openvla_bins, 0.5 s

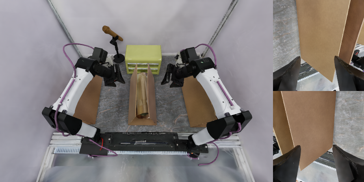R 180 -44 717, -40 13 91, 89 27 36, 59. L -105 -49 729, 47 13 87, 87 -27 -42, 59. Camera 853, -3 -49 -87

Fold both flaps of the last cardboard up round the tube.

139 129 123 128 127 128 182 117 129 125 128 127 127 181
